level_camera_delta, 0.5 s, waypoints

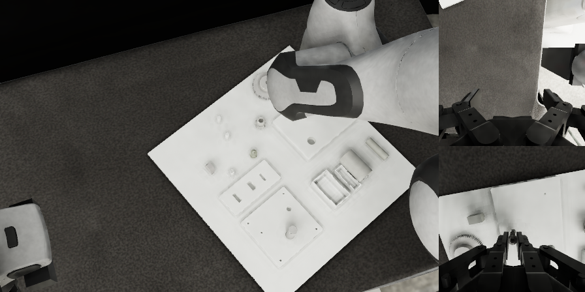R 177 970 475, -1 100 0, 50 0 -86, 12. L -253 723 87, 3 100 -2, 33 -3 -94, 85. Camera 1033, 0 93 36, 100 0 0

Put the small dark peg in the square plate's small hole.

R463491345482500489489
